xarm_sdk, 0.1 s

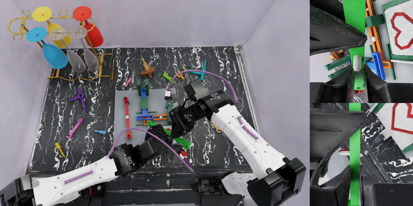R 199 -89 181, -19 65 -74, 53 -56 -63, 14. L 228 -39 158, 54 -56 -63, -63 22 -74, 14. Camera 73 -3 839, 37 -2 -93, -2 -100 1
right.set_servo_cartesian([199.4, -88.8, 180.5, -139.5, -13.9, 31.9])
right.set_gripper_position(130)
left.set_servo_cartesian([228.2, -39.0, 158.3, -130.0, -13.6, -125.0])
left.set_gripper_position(130)

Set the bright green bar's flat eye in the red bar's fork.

right.set_servo_cartesian([199.6, -89.0, 180.3, -139.5, -13.9, 31.9])
right.set_gripper_position(280)
left.set_servo_cartesian([228.0, -39.0, 158.4, -130.0, -13.6, -125.0])
left.set_gripper_position(0)
